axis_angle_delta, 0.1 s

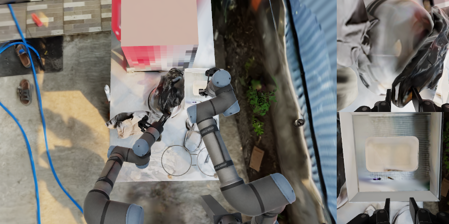R 746 -315 183, 0 0 -100, -14 -99 0, 32. L 673 -71 71, 57 -49 -66, 50 -43 75, 34. Camera 465 -54 1468, 16 -2 -99, -11 -99 0

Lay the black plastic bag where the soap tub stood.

left position: 0.2 0.0 1.8; gripper: 0.0
